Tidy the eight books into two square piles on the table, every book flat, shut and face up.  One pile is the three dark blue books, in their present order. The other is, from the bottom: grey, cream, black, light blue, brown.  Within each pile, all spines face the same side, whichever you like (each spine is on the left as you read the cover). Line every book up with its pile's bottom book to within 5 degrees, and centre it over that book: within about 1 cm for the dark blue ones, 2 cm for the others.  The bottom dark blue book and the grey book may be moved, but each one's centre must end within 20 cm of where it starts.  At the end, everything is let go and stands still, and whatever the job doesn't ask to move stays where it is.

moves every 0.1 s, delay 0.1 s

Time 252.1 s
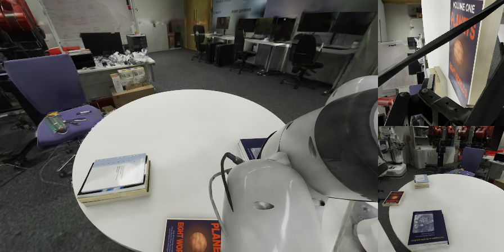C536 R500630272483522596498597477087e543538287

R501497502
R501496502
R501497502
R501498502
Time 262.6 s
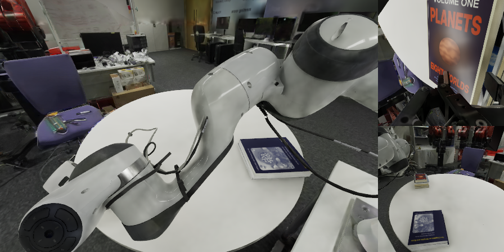C536 R427608326467567567513573433057e555526322

R507446483500503499515
R507455492500502499514
R507472498
R507493504501501497500
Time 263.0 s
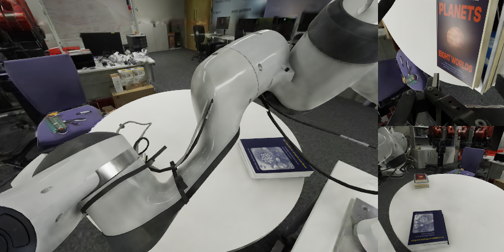C536 R427594319467567567511573433077e555520321

R507505507500501496500
R506509506500501496500
R503507504499501497500
R500506502
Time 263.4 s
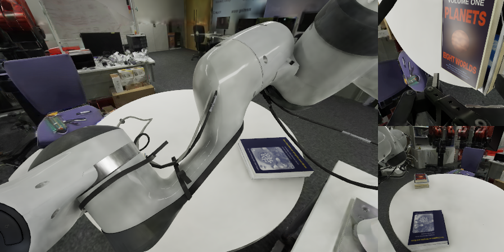C536 R429593320469566568512574433077e556518321

R499504499
R498502498
R497500498
R497499499
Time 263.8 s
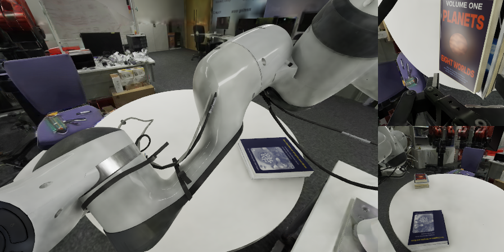C536 R430594321470567568513573433077e556519322

R497499500
R498500501
hold
hold
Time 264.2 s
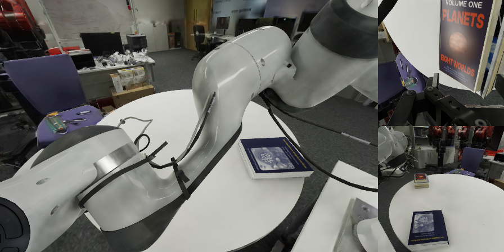C536 R429594321470568567512572432077e556520322

hold
hold
hold
hold
hold
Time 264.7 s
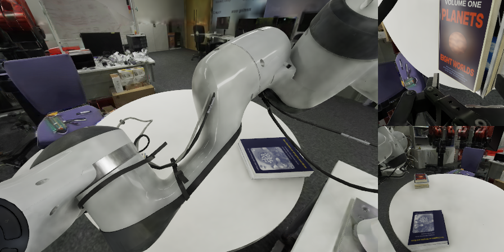C536 R429594320470568567512572432077e556520322

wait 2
R509483502501499500507
R517466504500499500507
R533460514493497501508
R548459525485494502500
R562469537477490503500
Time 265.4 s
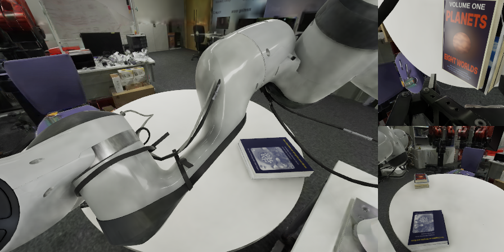C536 R431587321470571564512569429085e561517326

R569481544471487505500
R573490544468486506500
R574495538466485506500
R570496530465485507500
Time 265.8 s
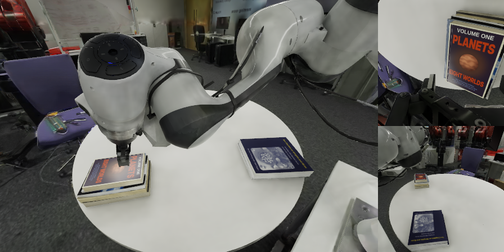C536 R449580338464584539517548414087e585512347

R564494524463485508500
R559491522462485509500
R556488522461486510500
R536488510472489509500
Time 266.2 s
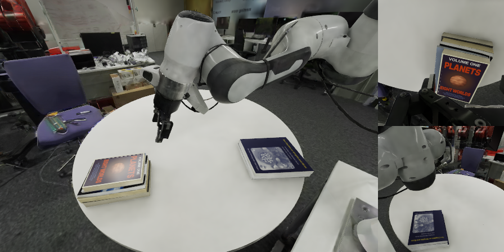C536 R470580352459591504527516405087e614519360

R516489498482493509500e532527506
R502492486491496506500e512511502
R495492481496497504500
R495491484499498503500
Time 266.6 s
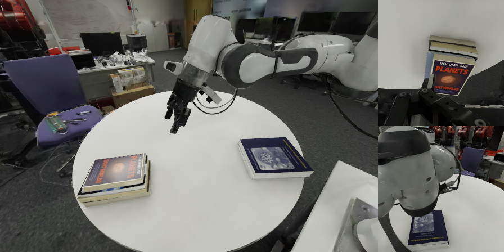C536 R477580356455588484533499406087e626530363

R497490490499499503500
R500493496
R502496501
R504499503
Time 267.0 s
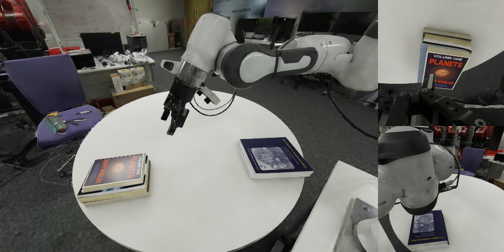C536 R475577352453586481535498406087e625530363

R504500503
R504501502
R502501501
hold
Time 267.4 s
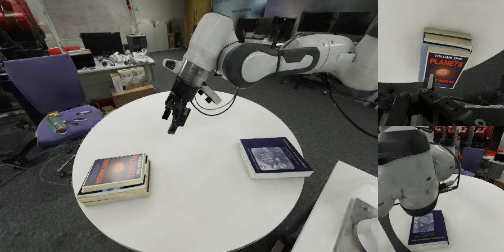C536 R476577353453586481534498406087e626530363

hold
R499502501
R499502501
R499502501
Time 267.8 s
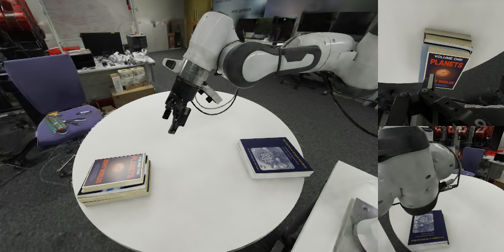C536 R477577353453586482534499406087e626529362

R499502500
hold
hold
hold
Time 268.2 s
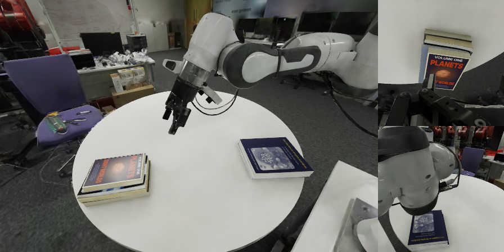C536 R477577353453587482534499406087e627528362

hold
R501500501500501500500e501499500
R506500503500504499500e505496499
R515501505499508497500e513492498
R527503508498513495500e522485496
R540506511497517493500e532479494
R552509512496522490500e541473491
R563513511495526488500e547467486
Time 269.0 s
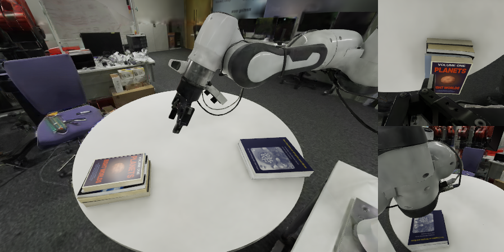C536 R483578355455588485523495403087e631526361

R571517509494530487500e550462482
R579523506494533485500e552458476
R585528502494536483500e552455471
R591532498494539482500e550453466
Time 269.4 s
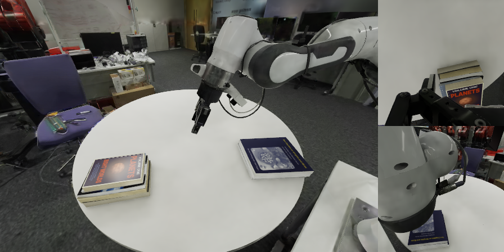C536 R502584359463592490492486401087e645518357

R594535493494541481500e547452461
R597537487494542480500e543451456
R599538482494543480500e538452453
R598538476494544480500e533453451
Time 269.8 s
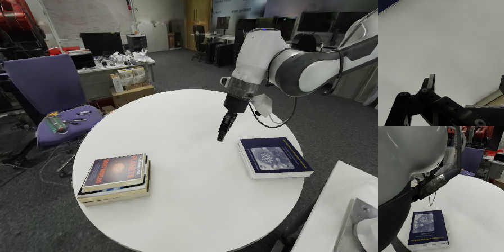C536 R530596359479598493450483415087e659507347

R596537470495544480500e527455450
R591535465495542480500e520457451
R584532461495540481500e514461454
R576528459496537482500e509464457
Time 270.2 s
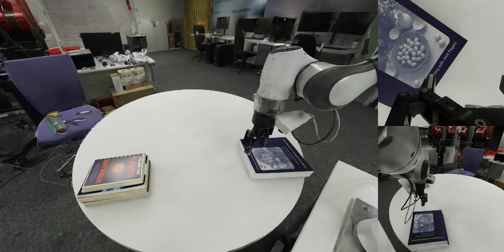C536 R560608351497599489415492448087e669496334

R567523459497534483500e505469461
R556518460498529485500e502473466
R544514464498524488500e500478472
R531509471499518491500e499484479
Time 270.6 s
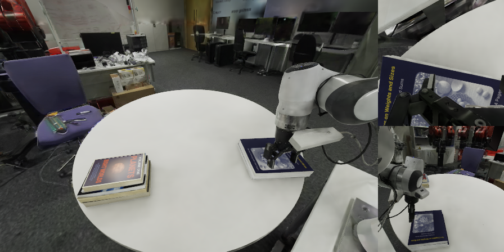C536 R582616339510598482402507481087e672488323

R518505480500512495500e499489486
R506501488501506498500e499494493
R498498493
R494497496
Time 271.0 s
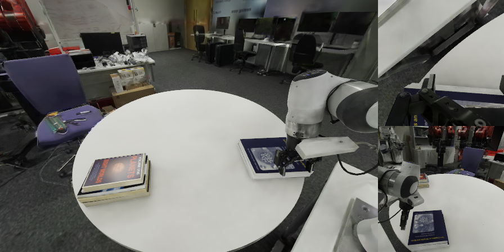C536 R590619334514597479401514495087e671484318

R492496497
R492496498
R491496498
R492496498
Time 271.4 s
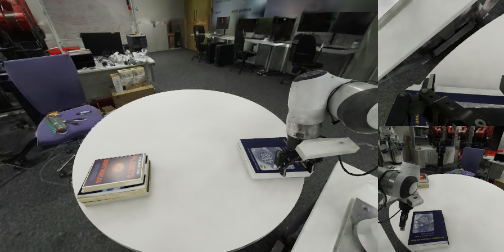C536 R590619333514597479401514496087e671483317

R493496499
R495497499
R497498500
R498499500
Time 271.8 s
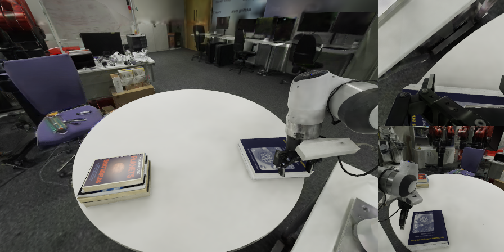C536 R589619333514597480401513495087e671483317

hold
hold
hold
hold
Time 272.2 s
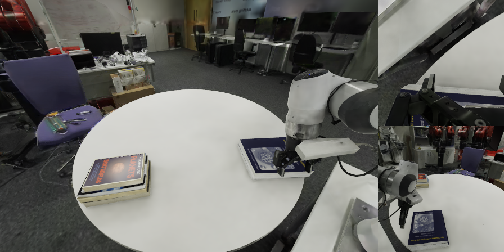C536 R588618333513597480401512495087e671483318

R502500501
R503501501
R503501501
R503501501
R502501501
R502500501
hold
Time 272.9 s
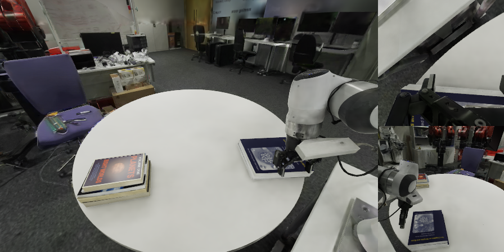C536 R588618333513597480401512495087e671484317

hold
hold
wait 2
R499516501502500501500
R499531501504500502500
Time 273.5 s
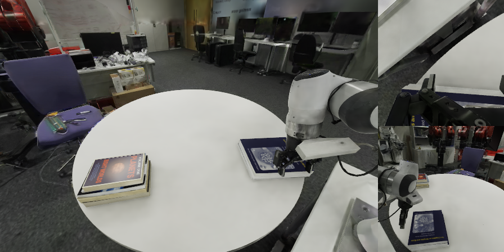C536 R589618333514597481401513494087e671484318

R498544500505500504500
R497549499506500505500
R497546503509500506500
R497542508512501507500
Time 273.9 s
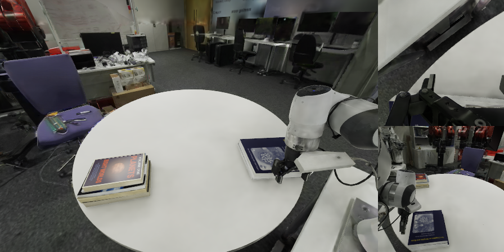C536 R589630332510598485401509495087e670488325

R497530511512501508500
R495520510511501509500
R494510508507500507500
R494504505503500505500
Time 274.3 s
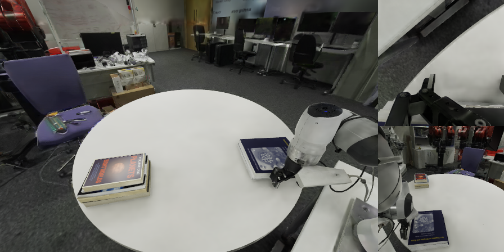C536 R590640335504600498400504496087e668492331

R494500508501500504500
R494499513500500503500
R495498516501500503500
R495498517502500502500
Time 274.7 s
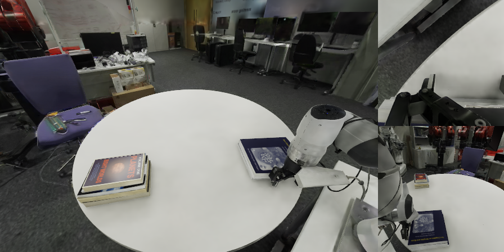C536 R589641337502600501400502496087e668493332

R495497516503499502500
R495497521505499502500
R495496525507499502500
R495496529508500502500
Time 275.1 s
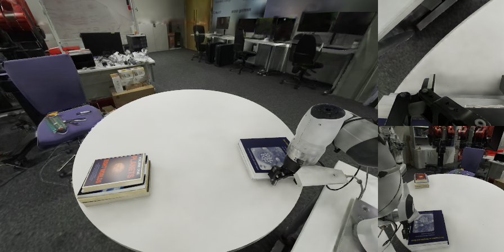C536 R589641338501600502400501496087e668493332

R496496527507500502500
R496496523505500502500e488490501
R496496521504499501500e488490501
R496496521504499501500
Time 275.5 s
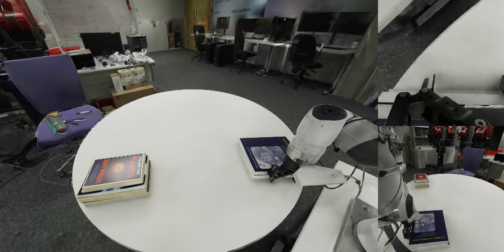C536 R589641340501600505400501497087e668493332

R497496509499499501500
R497495496494499501500
R498495496494499501500
R499496496495499500500
R500496497497498500500
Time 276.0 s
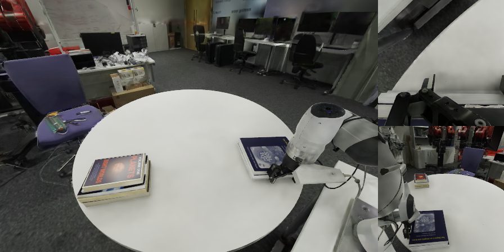C536 R588640339500600502400500498087e668493332

R500497498498498500500
R500497498
R500497498
R501497498
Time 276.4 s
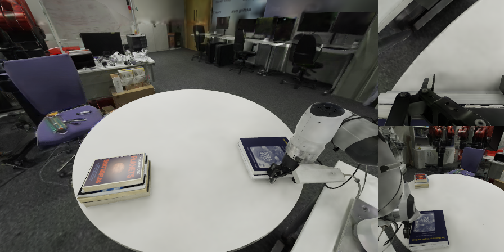C536 R588640339500600502400500498087e668492331

R501498498
R501499499
hold
hold
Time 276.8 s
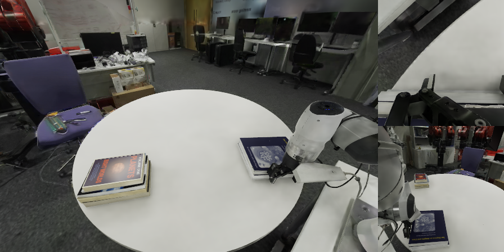C536 R588639339500600501400500496087e665490331

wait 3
R501503494
R501506488
R501505488
R500505489
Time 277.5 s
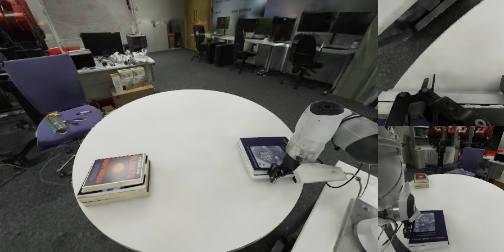C536 R588640339500600500400500496087e665489331

R499503497
R498503504502501501500
R498502509504501501500
R497502512506501501500
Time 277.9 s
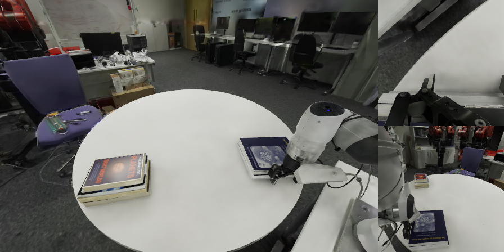C536 R589640339500600500400501495087e665490331

R497501514507501501500
R496501519508501501500
R496500522508501501500
R496500527509501501500e497502504
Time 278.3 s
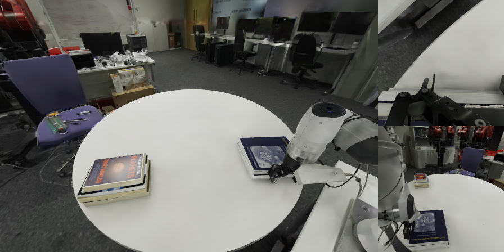C536 R589640340500600503400500495087e665490331

R496500531509500501500e497501504
R496499535510500500500
R496499534509500500500
R496499532509500500500
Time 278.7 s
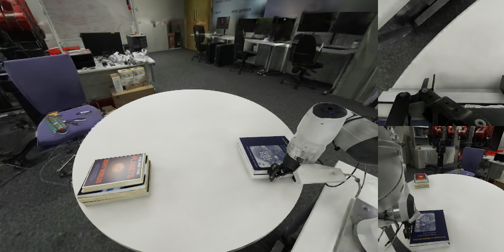C536 R588640341500600505400500496087e665490332

R497499517505500500500
R498498502501500500500
R499498488497500500500
R499498475494500500500
